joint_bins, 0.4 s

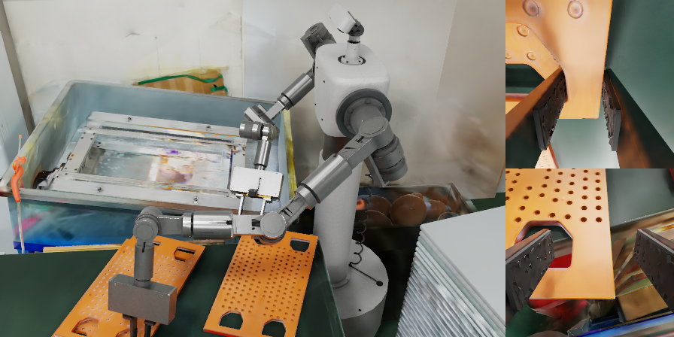R joints 147 -113 -141 -74 38 71 0, 369 276 46, 27 73 -63, 94 -35 0, 60. L joints -152 -63 135 -42 -31 85 107, 695 714 33, 13 31 -94, -92 39 0, 27. Camera 504 1620 1180, -9 -82 -56, -99 11 0

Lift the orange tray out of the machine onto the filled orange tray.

128 128 128 128 128 128 128 165 123 115 125 159 150 105 140 0
